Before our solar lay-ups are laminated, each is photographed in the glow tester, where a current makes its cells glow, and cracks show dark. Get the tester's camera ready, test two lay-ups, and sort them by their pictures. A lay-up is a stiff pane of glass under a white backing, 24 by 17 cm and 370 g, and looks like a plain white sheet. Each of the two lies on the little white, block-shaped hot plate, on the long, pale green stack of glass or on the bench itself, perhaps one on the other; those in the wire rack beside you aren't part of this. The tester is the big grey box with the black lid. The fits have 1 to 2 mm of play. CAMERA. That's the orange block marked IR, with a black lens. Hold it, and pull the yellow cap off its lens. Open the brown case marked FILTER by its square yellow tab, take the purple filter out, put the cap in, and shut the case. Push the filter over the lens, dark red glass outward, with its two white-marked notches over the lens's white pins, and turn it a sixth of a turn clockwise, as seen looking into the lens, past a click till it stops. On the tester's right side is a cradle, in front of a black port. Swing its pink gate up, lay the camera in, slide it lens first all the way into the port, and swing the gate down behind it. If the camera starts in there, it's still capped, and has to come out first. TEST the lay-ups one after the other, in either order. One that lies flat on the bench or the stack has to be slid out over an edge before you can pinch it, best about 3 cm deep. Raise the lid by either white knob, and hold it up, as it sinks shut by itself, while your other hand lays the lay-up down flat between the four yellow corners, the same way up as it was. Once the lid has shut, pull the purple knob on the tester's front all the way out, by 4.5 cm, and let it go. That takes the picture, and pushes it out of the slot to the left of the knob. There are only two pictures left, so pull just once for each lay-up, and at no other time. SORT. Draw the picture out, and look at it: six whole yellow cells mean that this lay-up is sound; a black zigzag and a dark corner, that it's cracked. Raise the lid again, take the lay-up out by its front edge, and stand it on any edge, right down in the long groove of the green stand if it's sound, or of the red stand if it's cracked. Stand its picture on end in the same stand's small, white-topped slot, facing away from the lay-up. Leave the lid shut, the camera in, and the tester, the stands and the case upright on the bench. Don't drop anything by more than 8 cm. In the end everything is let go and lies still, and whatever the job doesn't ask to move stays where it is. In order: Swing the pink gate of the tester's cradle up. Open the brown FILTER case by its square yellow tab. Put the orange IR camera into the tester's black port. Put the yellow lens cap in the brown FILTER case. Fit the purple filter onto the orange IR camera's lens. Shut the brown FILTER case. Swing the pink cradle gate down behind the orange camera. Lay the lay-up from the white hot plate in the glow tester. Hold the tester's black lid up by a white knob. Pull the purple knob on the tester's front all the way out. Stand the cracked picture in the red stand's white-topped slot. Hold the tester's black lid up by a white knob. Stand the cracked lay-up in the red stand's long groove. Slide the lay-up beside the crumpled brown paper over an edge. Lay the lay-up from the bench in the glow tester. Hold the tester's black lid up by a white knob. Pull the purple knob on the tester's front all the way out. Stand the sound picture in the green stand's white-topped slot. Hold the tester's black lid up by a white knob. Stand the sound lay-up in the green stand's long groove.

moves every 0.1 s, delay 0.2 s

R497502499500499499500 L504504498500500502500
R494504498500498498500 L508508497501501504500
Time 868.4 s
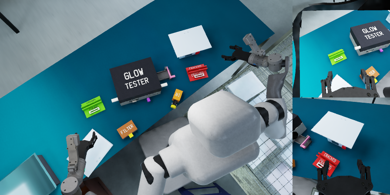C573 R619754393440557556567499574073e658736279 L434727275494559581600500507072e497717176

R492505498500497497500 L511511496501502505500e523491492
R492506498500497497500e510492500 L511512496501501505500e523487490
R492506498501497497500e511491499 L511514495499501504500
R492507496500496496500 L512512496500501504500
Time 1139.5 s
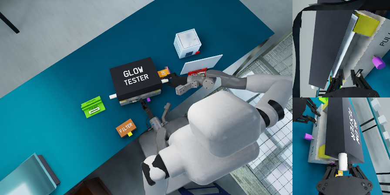C573 R530775356413545520478429567023e661714327 L496790332452518586539592503022e514746204

R500516496 L501499500501499494500
R499516496 L501500500501499494500
R499516496 L499500500501499494500
R499515496 L499499500501499494500
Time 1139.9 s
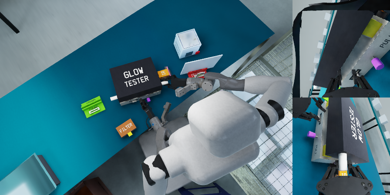C573 R530780355413545520478429567023e659717326 L497790332452522585547588503027e514745203

R500512496 L499500499500499495500
R499511497 L500500499500498489500
R499512498 L501501499501497483500
R499507498 L501500499502496481500
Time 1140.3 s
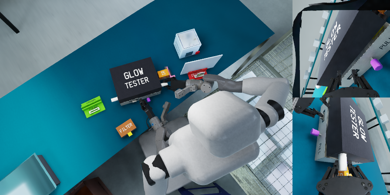C573 R530785355413545520478429567023e658719326 L497790332453525585552585504027e514745203

R499503498 L501502498501496481500
R499500498500501500517 L501502498501496481500e502497496
R499500498500501500517 L501501499502496481500e500498496
R498500497500500500511 L502501499502496482506
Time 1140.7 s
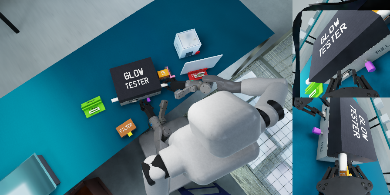C573 R530788355413546520478429567023e657720325 L498792331458537583573568507027e517743201

R499500498 L502502499501496481506
L503504499501496481505
L502503500502496482500
L503504499501496481500e500499499
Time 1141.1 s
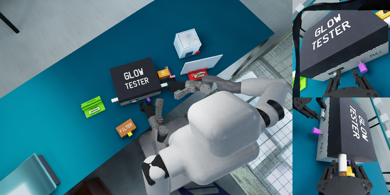C573 R530788354413545521479429567039e657720325 L500795330466548581590542513033e519742199

L503504499501496481500e498500499
L502504500501497484500
L502503501501496486500
L501502501501497488500
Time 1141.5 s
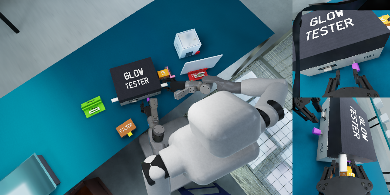C573 R530788354413545521479429567039e657720325 L503797330475554580597518517034e520742199

L501503500501497489505e495501500
L500503499501497490505e492501499
L501502501501498491500
L501502501501498492500
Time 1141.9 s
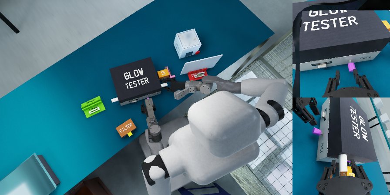C573 R530788354413546521479429567039e657720325 L505799329484558580598498522037e521742199

L500502501500498493500
L501503500500498493500e494501500
L500502500501498493500e491501500
L500502500501499495500
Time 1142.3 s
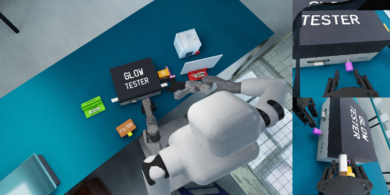C573 R530788354413546521479429567039e657720325 L506800330488559580596487524038e521742199

L501502500500499495500
L500502501500499494500
L499501501500499496500
L498501501501499497500e493501500
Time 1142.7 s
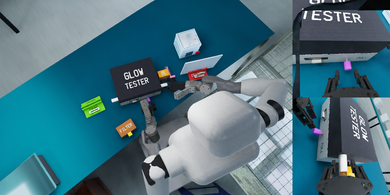C573 R530788354413546521479429567039e657720325 L507801329492559580594479525038e519742199

L501502500501499495500e492501499
L501502500500499495500
L501502501500499495500
L500502501500498495500
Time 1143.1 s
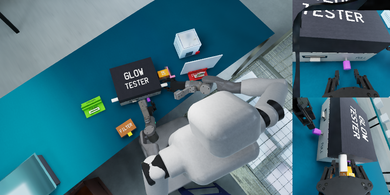C573 R530788354413546521479429567039e657720325 L508802329496560580592471526038e517742199

L500502500500498494500
L500502500501499494500e494500500
L498502500e492500499
L498501500
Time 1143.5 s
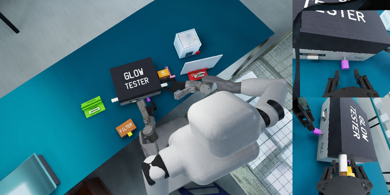C573 R530788354413546521479429567039e657720325 L509802330499560580589465528038e518742199

hold
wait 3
L500502504
L500504507
L500504508
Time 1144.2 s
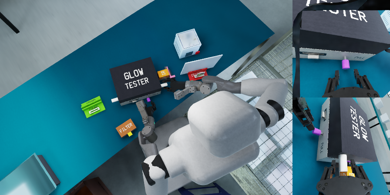C573 R530788354413546521479429567039e657720325 L508803329500559580588462528038e516743199

L500503508
L501503507
L501503506
L500503505e492503504
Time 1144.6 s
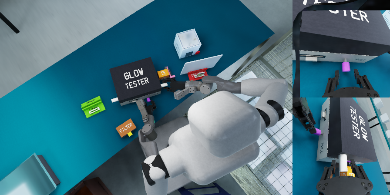C573 R530788354413546521479429567039e657720325 L508805332500559580588462528038e516744202

L500502505e491503504
L500502504
L500502504
L500502504
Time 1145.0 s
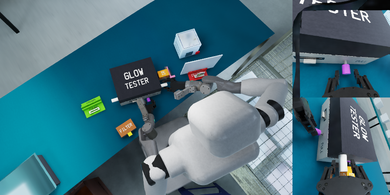C573 R530788354413546521479429567039e657720325 L508806334500559580588462528038e514745203

L500502504
L501502504
L500501503
L501501503e494502503
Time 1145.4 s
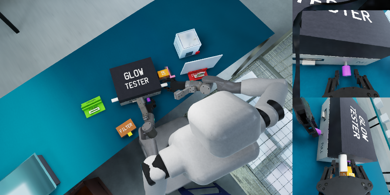C573 R530788354413546521479429567039e657720325 L508807335500559580588463528038e514746205

L500501503e493502503
L500502503
L500501503
L500501503
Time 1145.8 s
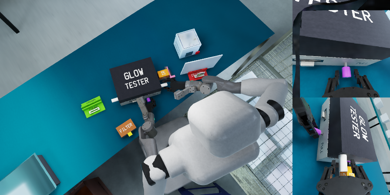C573 R530788354413546521479429567039e657720325 L508808336500559580588462528038e512746206

L500501503
L500501503
L500501503
L501501503
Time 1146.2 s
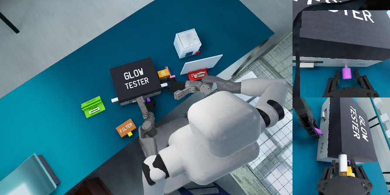C573 R530788354413546521479429567039e657720325 L508808337500559580588462528038e512747207

L501500502500499500469
L501499501500499500469e495501501
L500499501500500500479e494500500
L500499501500501500486
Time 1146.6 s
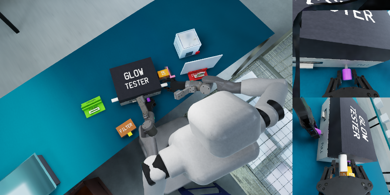C573 R530788354413546521479429567039e657720325 L508809337499560580588463529025e512747207

L500499501500500500486
L500499501500500500486
hold
hold
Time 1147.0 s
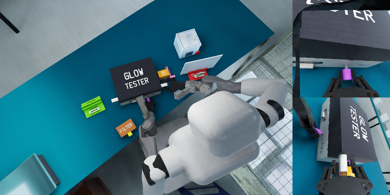C573 R530788354413546521479429567039e657720325 L508809337499560580588463528022e511747207

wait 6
L502499496
L503499492
L504499490
L503499493
L503499493
L503499493
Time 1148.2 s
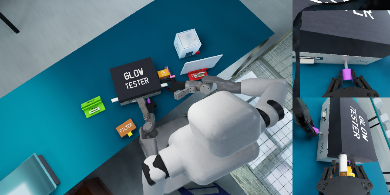C573 R530788354413546521479429567039e657720325 L509809335499560580588463529022e511746205

L503499492
L503499493
L503499494
L502499496
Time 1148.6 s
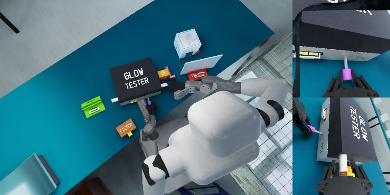C573 R530788354413546521479429567039e657720325 L510809332499560580588463529022e512745203

L502499496
L502499496
L502499496
L502499496
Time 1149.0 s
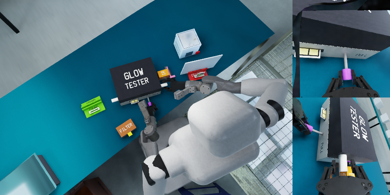C573 R530788354413546521479429567039e657720325 L511809330499560580588463529022e512744201

L502499496
L502499497
L502499497
L502499497
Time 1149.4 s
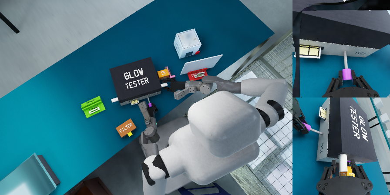C573 R530788354413546521479429567039e657720325 L511809329499560580588463529022e512743200

L502499497
L501499497
L501499497
L502499497
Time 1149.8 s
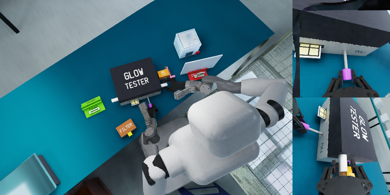C573 R530788354413546521479429567039e657720325 L512809328499560580588463529022e512743199

L502499497
L501499497
L501499497
L501499498
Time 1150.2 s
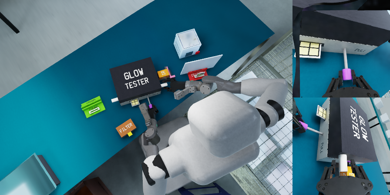C573 R530788354413546521479429567039e657720325 L512809327499560580588463529022e512742198

L501499499
L501499499
L501499498
L501499498
L501499499
L501499499
L501499499
L501499499500500500519
L501499498500500500519
L501499499500500500516
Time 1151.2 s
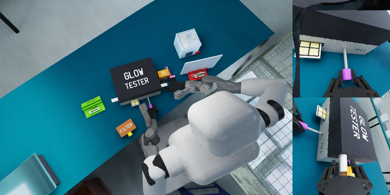C573 R530788354413546521479429567039e657720325 L512809326499560580588463528023e512742198

hold
hold
hold
hold
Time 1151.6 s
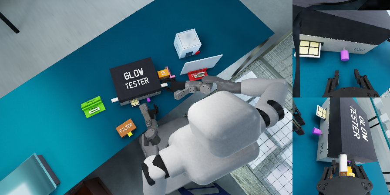C573 R530788354413546521479429567039e657720325 L512809326499560580588463528040e512742197

L498495495500500503500
L496491490499500506500
L493493492498500507513
L489496496498500508513
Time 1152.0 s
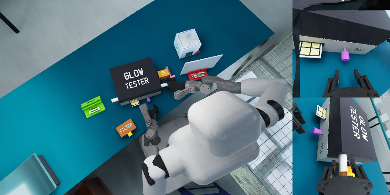C573 R530788354413546521479429567039e657720325 L512808326498560580589465529040e512741197

L486497499499500509508
L489497499499500507500
L490497500499500505508
L488497500499500505508
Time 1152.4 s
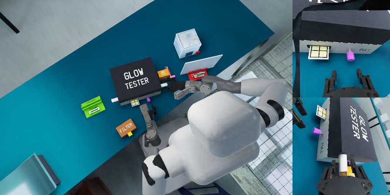C573 R530788354413546521479429567039e657720325 L507805323490561579593477530052e511740195

L485497500499500505505
L484496500499500505500
L484496500499500505500
L486497500499499504500
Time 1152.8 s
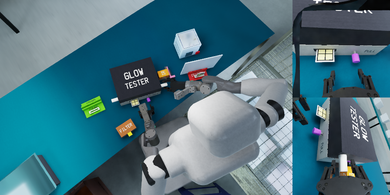C573 R530788354413546521479429567039e657720325 L502804323486561578594484530059e509740195

L488498499499499504500
L489497500499500504509
L489498500499500503509
L490498500500500503506
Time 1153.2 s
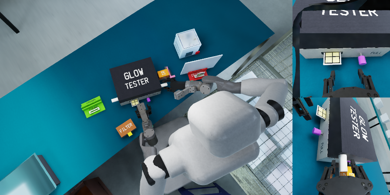C573 R530788354413546521479429567039e657720325 L498803323482561577595489530061e508740195

L491498500
L491498500500499503500
L492498500
L494499500499500502500
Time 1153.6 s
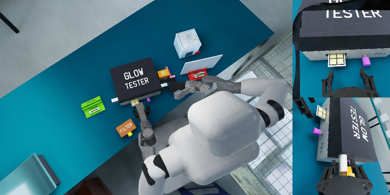C573 R530788354413546521479429567039e657720325 L494802323480561577595493530068e506740195

L494499500
L494498500
L494499500500500502500
L495499500
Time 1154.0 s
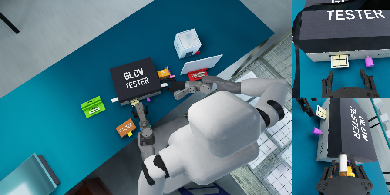C573 R530788354413546521479429567039e657720325 L492802323479561577595495530068e506740195

L496500500
L495500499499500501500
L495500499
L495499500500499502500e504501500
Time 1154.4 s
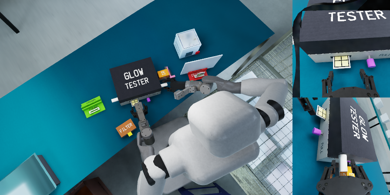C573 R530788354413546521479429567039e657720325 L491801323478560577595497530068e505740195

L495499500e504501500
L497500499
L496501499499500501500
L496500499
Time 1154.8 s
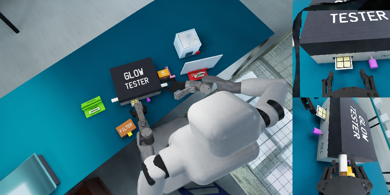C573 R530788354413546521479429567039e657720325 L490801323476560577595498531068e505740195

L495499500
L496499500
L497500500
hold
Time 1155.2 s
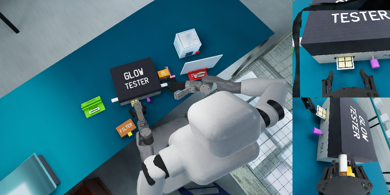C573 R530788354413546521479429567039e657720325 L489801323476560576595499531068e505740196

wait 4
L499504504
L498508508500500501500
L498511511
L500508509
L499507509
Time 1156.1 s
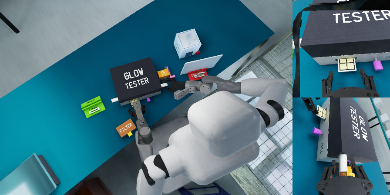C573 R530788354413546521479429567039e657720325 L487802325475560576595500531068e505741197

L499509511
L499508509
L500505507
L500504506
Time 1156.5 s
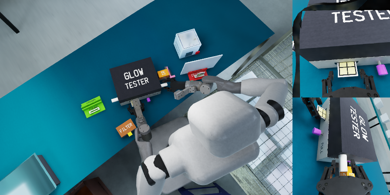C573 R530788354413546521479429567039e657720325 L486806329475560576595500531068e504744201

L501503504500500500472
L501502501500500500472
L502501500500500500482
L501501500500500500491
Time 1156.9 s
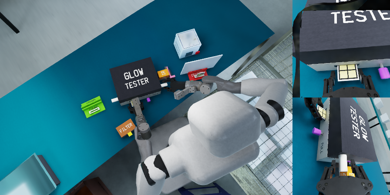C573 R530788354413546521479429567039e657720325 L485807331475560576595500531054e504745203

L501501500500500500491
L501501500500500500491
L503501495
L504500491
L504500489
L503500490
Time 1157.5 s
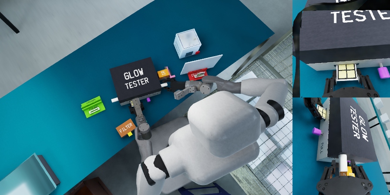C573 R530788354413546521479429567039e657720325 L486807330475560576595500531050e505745203

L502500491
L502500492
L502500493
L502499493
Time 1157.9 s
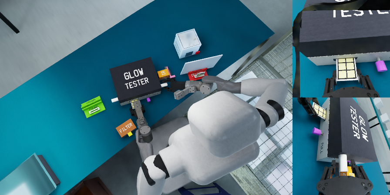C573 R530788354413546521479429567039e657720325 L487807326475560576595500531049e505743200

L501499493
L501499494
L500499496
L500499496
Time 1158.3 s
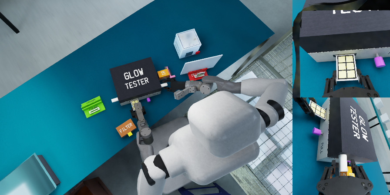C573 R530788354413546521479429567039e657720325 L488807324475560576595500531049e505741198

L500499496
L500498496
L499498497
L499498497
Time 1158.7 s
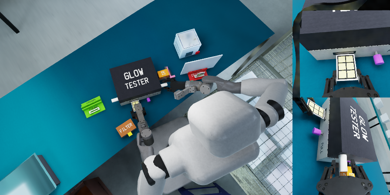C573 R530788354413546521479429567039e657720325 L489807322475560576595500531049e505741196

L499498497
L499498497
L499498498
L499498498
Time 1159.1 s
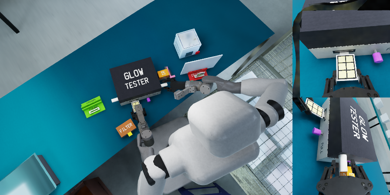C573 R530788354413546521479429567039e657720325 L489807321476560576595500530049e506740195

L499497497
L499498497
L499498497
L499498497
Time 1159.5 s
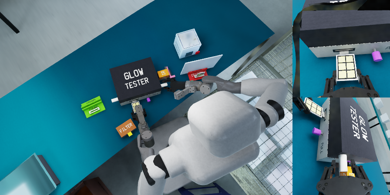C573 R530788354413546521479429567039e657720325 L490807320476560576595500530049e506739194

L499498499
L498498500
L498498500
L498498500
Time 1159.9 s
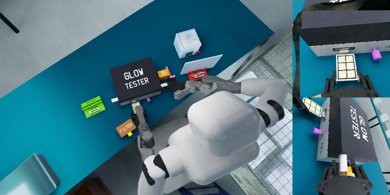C573 R530788354413546521479429567039e657720325 L490807319476560576595500531050e505739194

L498498500
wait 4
L500498499498506505490
L499496498496511511490
L501495498495514512490
L502494499495514512490
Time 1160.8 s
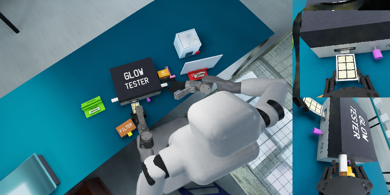C573 R530788354413546521479429567039e657720325 L489806319475560576596504528050e504738193

L500494499495514512490
L501495498495514512490
L501495498495513513490
L502495498495513512490
